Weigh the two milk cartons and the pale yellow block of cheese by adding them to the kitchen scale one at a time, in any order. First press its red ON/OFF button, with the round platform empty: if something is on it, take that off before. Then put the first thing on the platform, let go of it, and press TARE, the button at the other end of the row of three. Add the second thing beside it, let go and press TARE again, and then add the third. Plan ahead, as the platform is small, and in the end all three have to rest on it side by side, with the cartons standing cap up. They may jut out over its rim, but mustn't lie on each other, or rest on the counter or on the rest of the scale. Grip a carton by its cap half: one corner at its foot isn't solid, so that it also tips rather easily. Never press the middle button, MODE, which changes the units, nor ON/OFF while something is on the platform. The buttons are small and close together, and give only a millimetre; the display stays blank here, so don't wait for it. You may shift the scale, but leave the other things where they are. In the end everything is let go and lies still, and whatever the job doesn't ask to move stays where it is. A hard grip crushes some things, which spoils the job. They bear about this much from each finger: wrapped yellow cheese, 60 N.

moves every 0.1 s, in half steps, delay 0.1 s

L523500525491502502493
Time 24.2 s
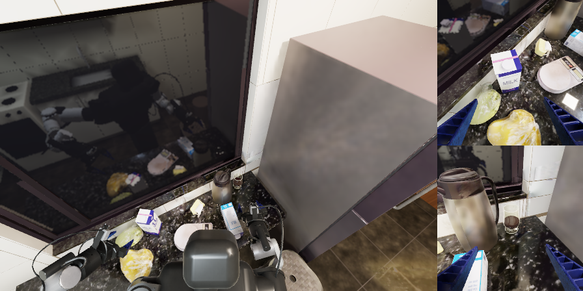C548 R540769378483524595598499518104e566763249 L384743325529560574593500463104e384698215

L547498550483506505493
L576496577473512511485
L587496591469512512488
L600496600469516512482
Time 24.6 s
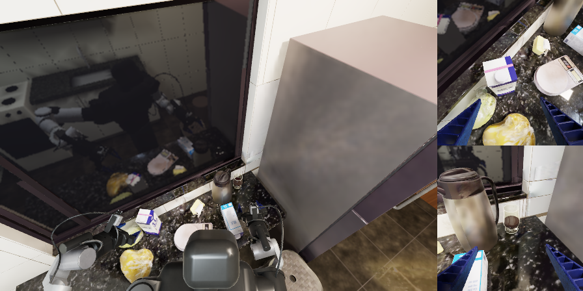C548 R540769378483524595598499518104e566763249 L397743339529574561591498459087e375686234

L594496601471514512487
L594498599473516513481
L596500597475518513487
L604530562479520514480
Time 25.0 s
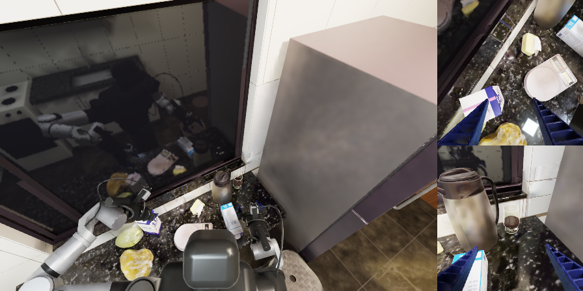C548 R540769378483524595598499518104e566763249 L415743357528586543587496451067e369677268

L610556529483522513486
L604582489483524511481
L598592471488522510487
L594600458488522510482
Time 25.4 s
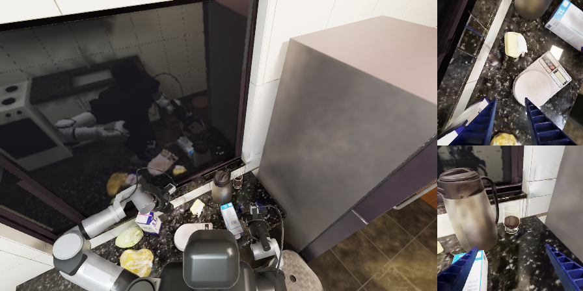C548 R540769378483524595598499518104e566763249 L439758361525593527578497438040e378678299

L597600455488526510488
L595598456492526509482
L595598456494526507488
L593598454496530507484
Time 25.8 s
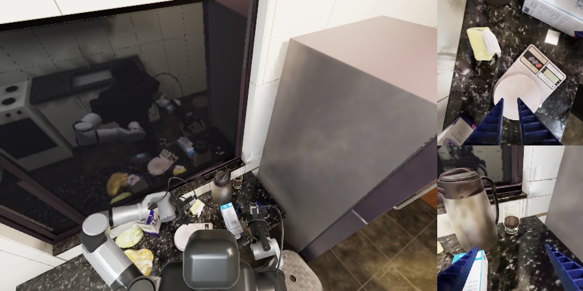C548 R540769378483524595598499518104e566763249 L459777353523596518566498425018e390685315

L593598456499530506490
L572578466499522504488
L555560472499518504494
L527532489500508502500
